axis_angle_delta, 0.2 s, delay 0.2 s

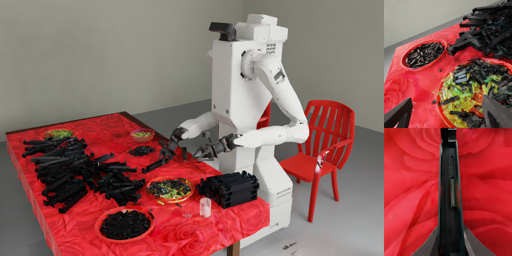R 453 -161 17, 74 19 -65, 26 -96 1, 22. L 453 218 195, 95 -15 -26, -22 -93 -28, 73. Camera 1347 1508 926, -52 -78 -34, -83 56 0

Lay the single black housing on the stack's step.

right position: 0.4 1.3 4.6; rotation: -0.33 -0.58 0.75 5.4; gripper: 0.0
left position: -0.1 -1.9 0.0; rotation: 0.66 -0.20 -0.72 11.5; gripper: 6.3
